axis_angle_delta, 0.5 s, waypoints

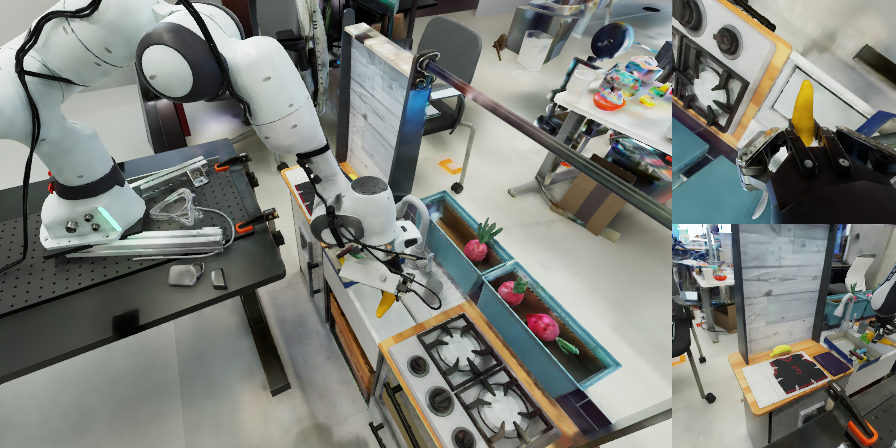R 581 -369 28, 16 -21 -96, -59 76 -26, 31. Camera 272 -754 811, 25 63 -74, 93 -38 0

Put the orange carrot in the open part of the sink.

position: 1.6 -2.1 -8.7; rotation: -0.46 -0.88 -0.09 0.5; gripper: 0.0
